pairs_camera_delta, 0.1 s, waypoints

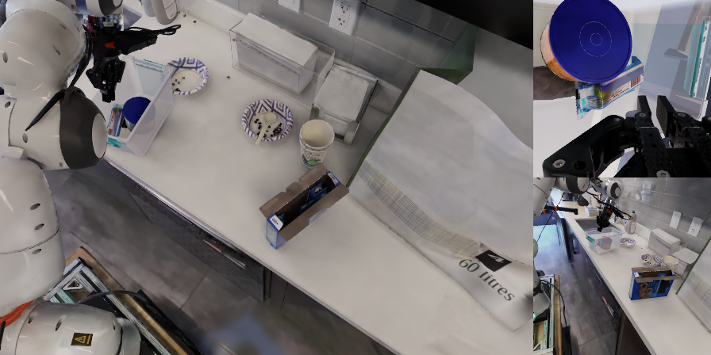R -419 -215 1010, -16 83 54, -27 49 -83, 15. Camera 949, 1 -45 -89

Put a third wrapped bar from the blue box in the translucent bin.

position x=-2 y=+1 z=-1 rotation rx=+0.0 ry=-0.5 rz=-0.2 grip=+1
